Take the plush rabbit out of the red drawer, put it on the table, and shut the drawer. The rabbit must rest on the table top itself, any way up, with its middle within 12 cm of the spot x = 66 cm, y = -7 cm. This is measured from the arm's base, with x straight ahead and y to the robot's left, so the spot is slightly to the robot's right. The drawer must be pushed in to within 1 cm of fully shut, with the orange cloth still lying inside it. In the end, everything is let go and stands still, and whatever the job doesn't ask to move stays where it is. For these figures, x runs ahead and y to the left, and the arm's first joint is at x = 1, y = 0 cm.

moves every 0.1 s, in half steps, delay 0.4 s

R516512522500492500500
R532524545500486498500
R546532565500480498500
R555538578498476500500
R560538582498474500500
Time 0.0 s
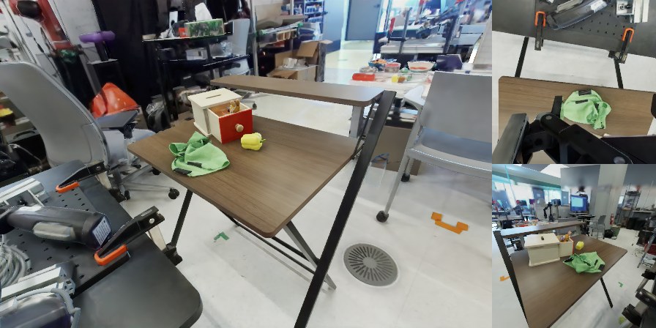C532 R437478337494600508416491554088e351402255

R562538585498472500500
R564536585498472500500
R564536585498472500500
R564536585500474500500
R564536585500474500500
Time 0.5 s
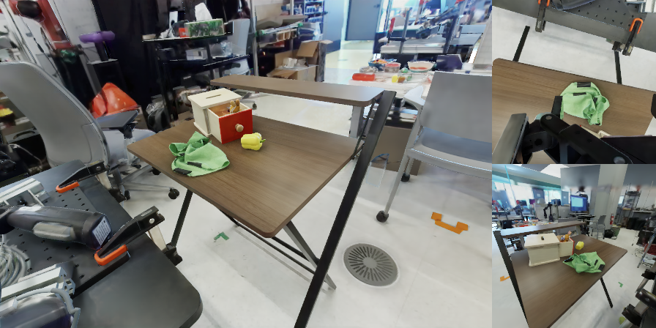C532 R445486350496600506409493542088e362397265

R564536587500474500500
R562536587500474500500
R562536587502474500500
R562536589502474500500
R562536587502474500500
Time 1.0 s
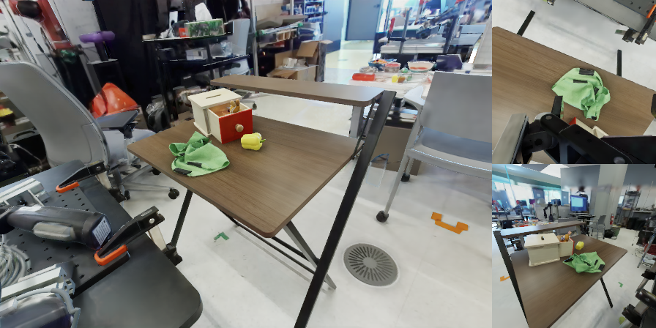C532 R455493363496600504404495527088e375395279

R564536587500474500500
R564538589500474500500
R564538589502474500500
R563538591502474500500
R563538591502474500500
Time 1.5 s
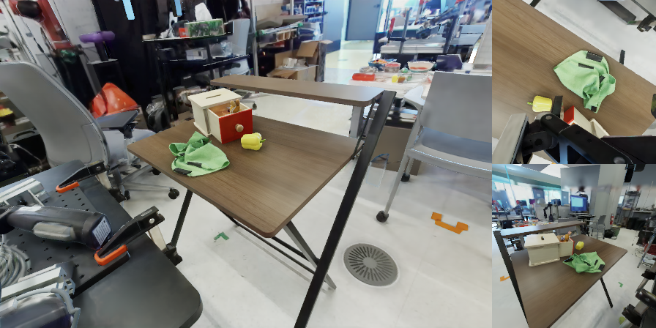C532 R465500377497600502401497513088e387397294

R561538591500474500500
R561538591500472500500
R559540592500472500500
R557538590500472500500
R555542590500472500500
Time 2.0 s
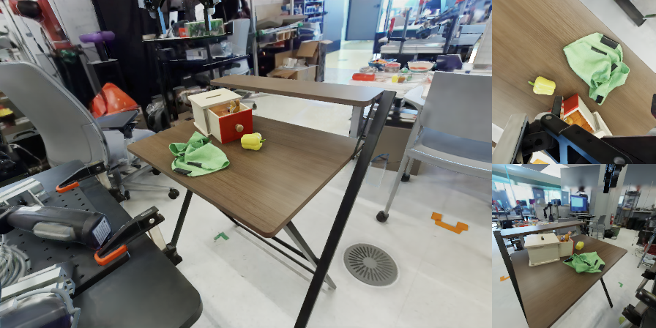C532 R475507390498600501400498498088e397403308

R554542588500470500500
R552544584500470502500
R548548581498466502500
R544552581498464502500
R543552577498464502500
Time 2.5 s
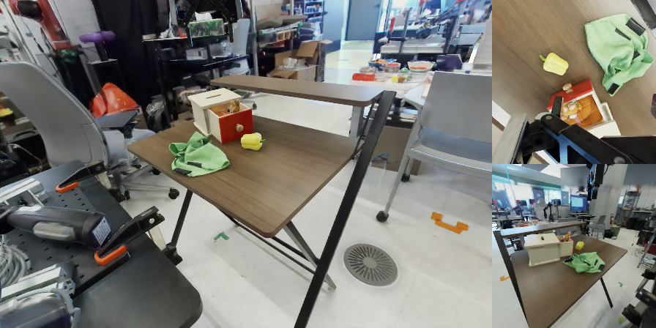C532 R483514404500600501401500483088e405411319

R535560574498474502485
R527566569498484500485
R522566562498490500488
R518548546498492500500
R509542535498494500483
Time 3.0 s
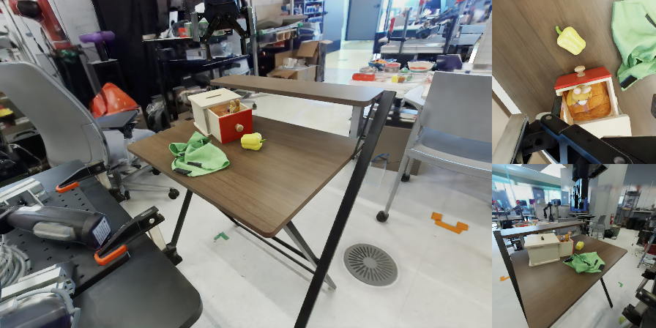C532 R490525419500600501407501464081e413425331

R499534526498496500483
R492530519498496500485
R490526517498498500494
R492522515
R495518514
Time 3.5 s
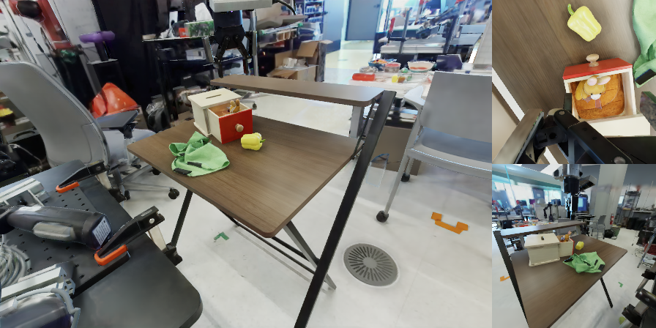C532 R490535426499600501408500462059e417434337

R497516514
R497516514
R497516514
R499516514
R501512512
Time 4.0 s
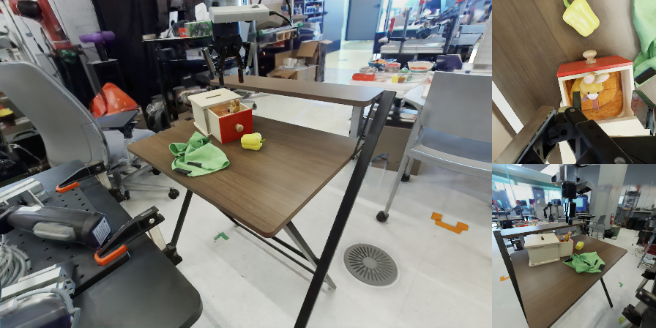C532 R488540428498600500408499460055e417437338

R503506510
R503502508
R503500506
R503500506
R502500504
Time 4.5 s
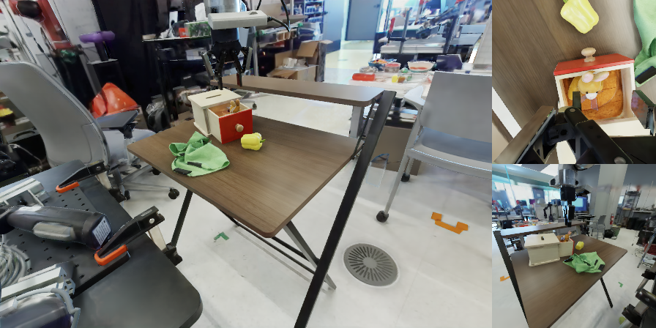C532 R487542429498600500408499460055e417438339

hold
hold
hold
hold
R502530504500492500500
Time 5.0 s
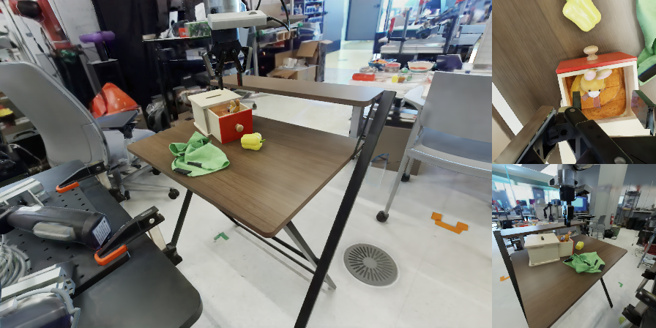C532 R487542430500600500408500461055e417439340

R501554508500488500500
R501572512500484500500
R501560510500484500500
R503552508500486500500
R505540507502490502500
R506534505502492502500
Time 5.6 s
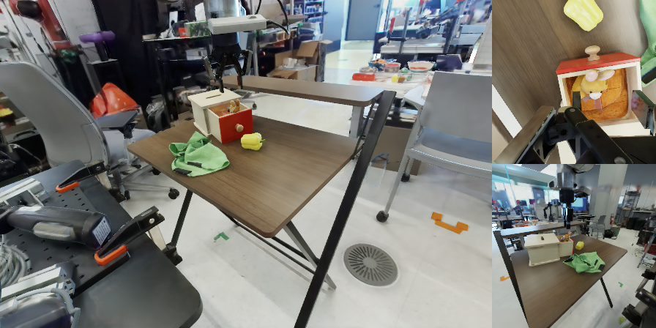C532 R487547430500600500409500459055e418441340

R504530502502492502500
R504526502502492502500
R504522502502492502500
R504520502502494502500
R504518502502494502500
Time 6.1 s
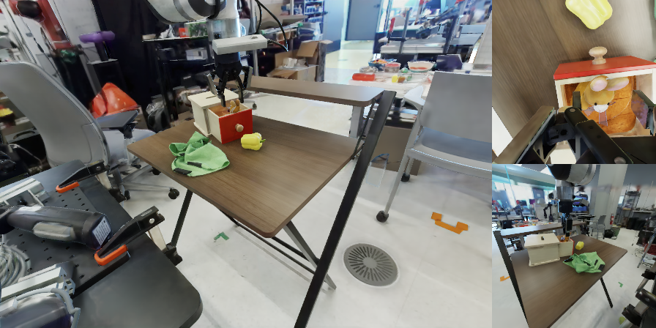C532 R487556431500600499410500456055e419447343

R502520500502494502500
R502516500502494502500
R502510500502494502500
R502504500502494502500
R502500500502494502500
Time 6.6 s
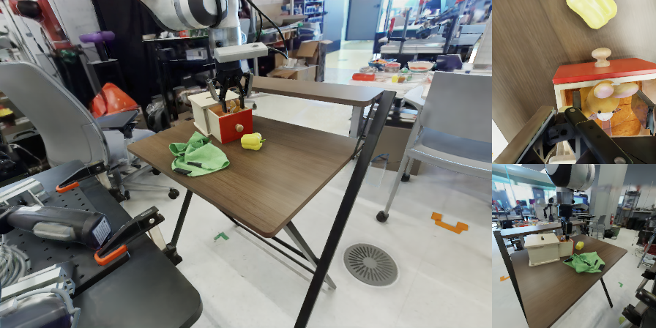C532 R487561432500600499410500456055e420450343

R502498500502494502500
R502498498502494502500
hold
hold
hold
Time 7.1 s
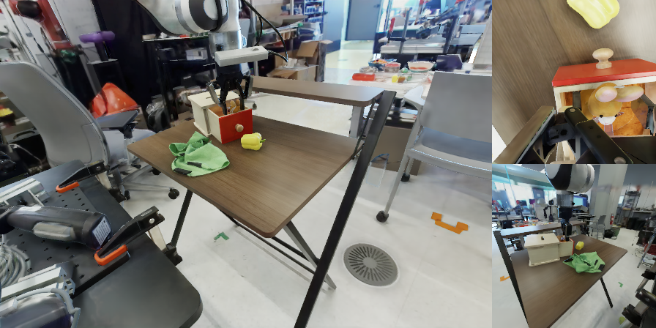C532 R487562432500600499411500455055e420451344

hold
hold
hold
hold
R498500500500500500460
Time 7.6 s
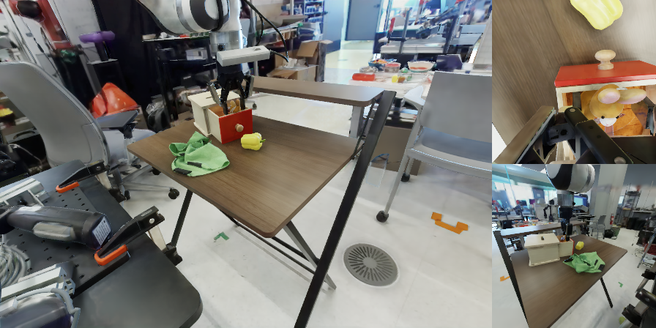C532 R488562431500600500412500453055e420451343

R498500500500500500460
R498500500500500500460
R498500500500500500460
R498500500500500500465
R498500500500500500467
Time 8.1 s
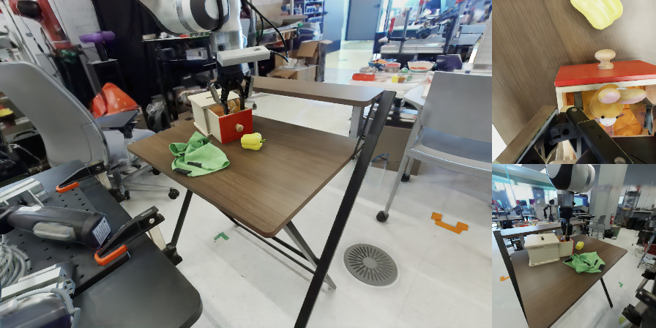C532 R488562432500600500412500453039e420451343

R498500500500500500468
R498500500500500500468
hold
hold
hold
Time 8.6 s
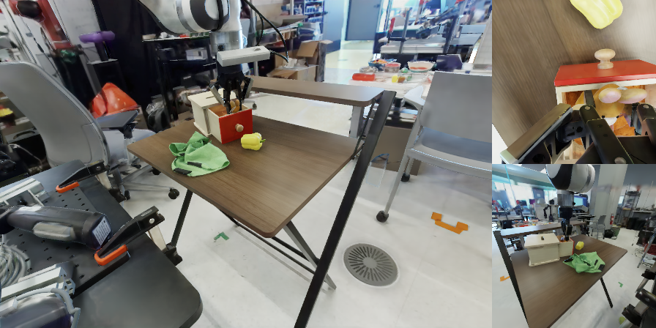C532 R487561432500600500412500453032e420450343

hold
R498484500
R498470502
R498438504
R496410502
R494388499
R491380493
R489410489
R489446487
R489478487
R489496487
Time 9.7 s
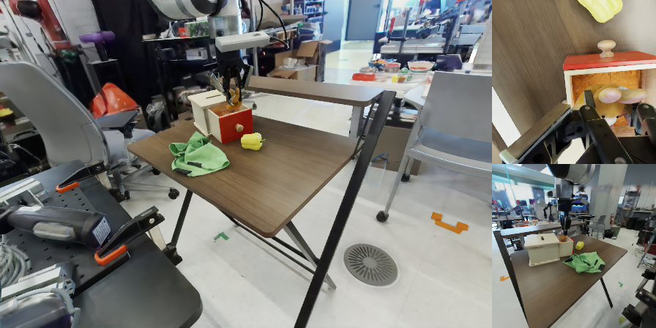C532 R488547434501600502412502453032e419446342

R489500487
R489496487
R493494491
R495494493
R496492496
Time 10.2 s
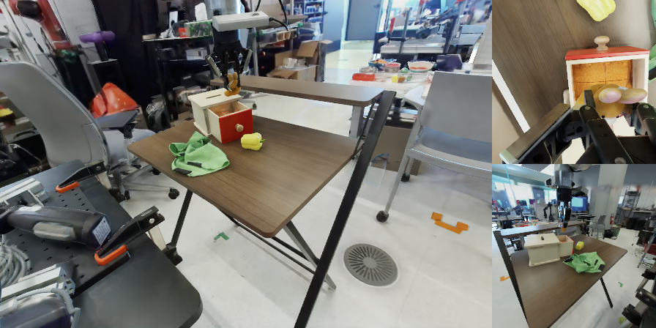C532 R488543433500600501412501453032e418442341

R498494496
R500496498
hold
hold
hold
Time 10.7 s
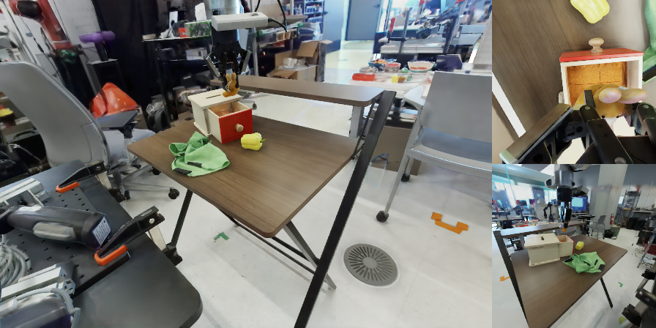C532 R487542433499600500412500453032e418442341

hold
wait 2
R513502471
R526506444
R536508419
R546506406
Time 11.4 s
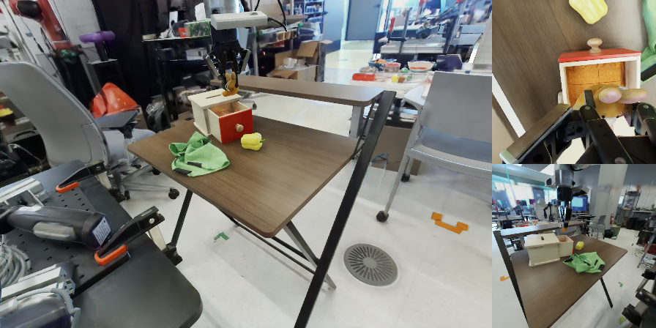C532 R487542432499600500412499453032e418441340

R546506402
R542504402504494498490
R527502432504494498490
R525502434504494498490
R527504432504494496490
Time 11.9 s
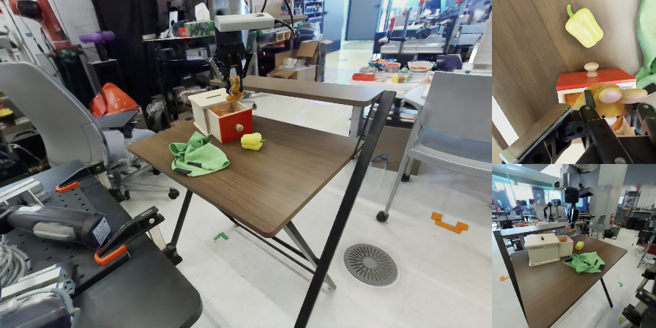C532 R493544418499600498410498456032e419436336

R534506423504494496490
R541510414504494496490
R543512410504494498490
R543514410506494499490
R540528418506492499490
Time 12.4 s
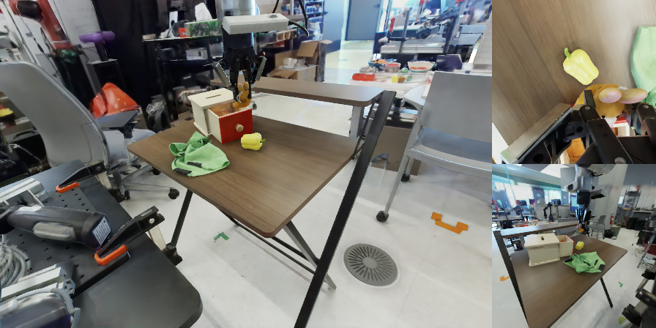C532 R497545406499600498410498456032e421430330

R538542425506494497490
R535552433506494497490
R529568451506494499490
R525580466506494499490
R524586480506494499490
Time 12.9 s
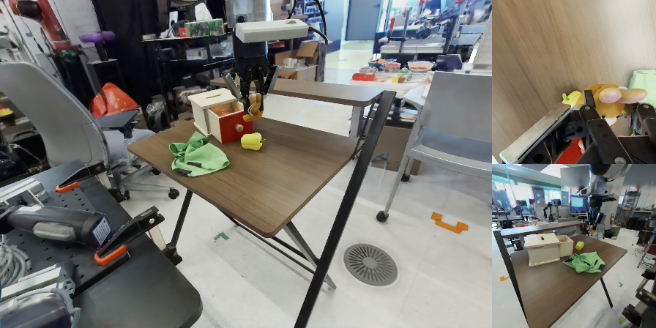C532 R504549388499600498410498456032e423427324

R523574494506494497490
R522568504506494497490
R521558510508496497490
R523552512508496497490
R523548514508496499490
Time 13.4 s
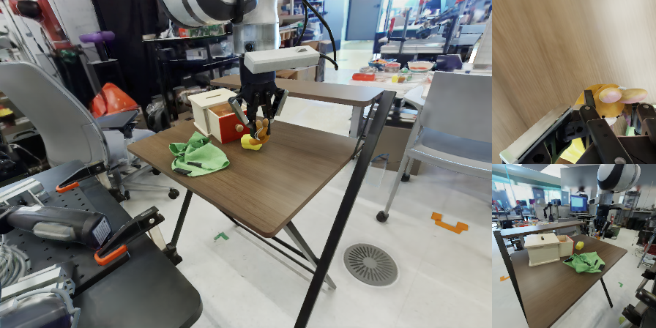C532 R506562379499600497411497455032e427430323

R523544514506496499490
R524538517506496499490
R526534519508496497490
R528532519508496497490
R526532519508496497490
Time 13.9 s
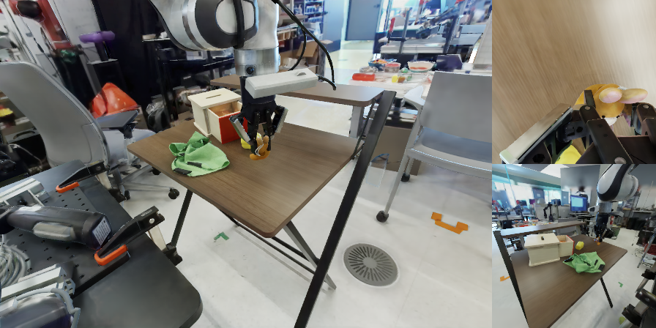C532 R505569378499600497411497455032e429434324

R526532519508496499490
R526526519508496499490
R526522519508496499490
R526516519508496499490
R526514519508496499490
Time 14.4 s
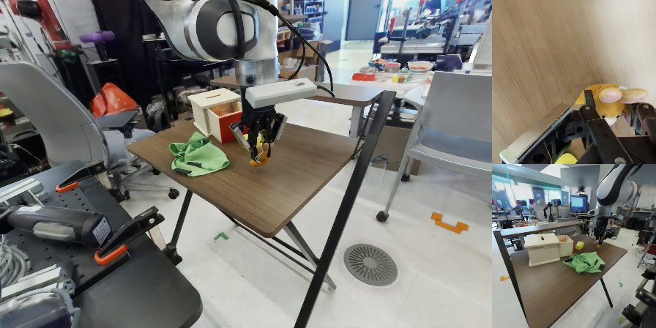C532 R505573378499600497411498455032e430436325

R526514519508496499490
R522514516506496499490
R515512510
R507508507
R502502504
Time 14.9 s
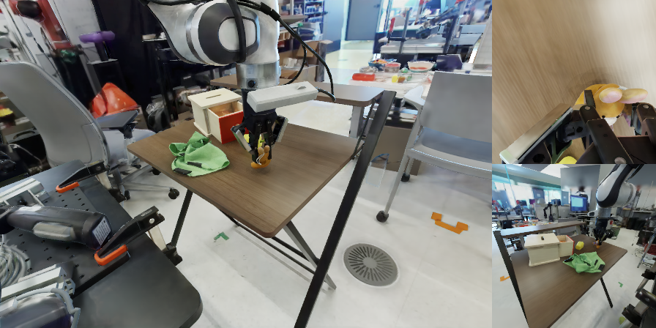C532 R507575379499600499411499454032e431438325

R498496502
R496494500
R496496498
R496496496
R496496496
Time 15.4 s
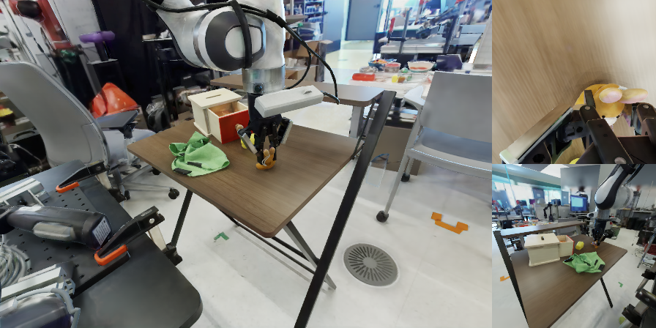C532 R509577380500600501412500453032e432440325

R496496496
R496496496
R496496496
R496496496
R496496496
R496496496
R496496496
R496496496
R496498498
R498498498
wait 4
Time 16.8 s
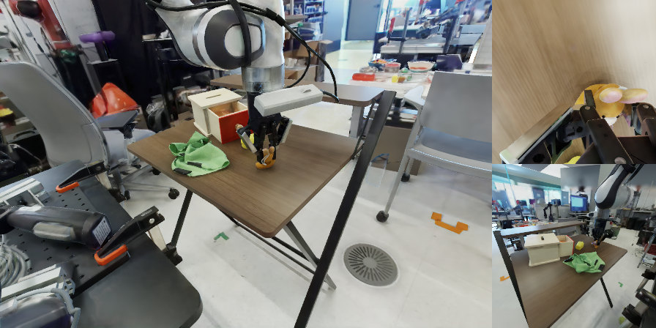C532 R508576380499600501412500453032e432440325

R500500500500500500528
R500500500500500500528
R500500500500500500528
R500500500500500500521
R500500500500500500512
hold
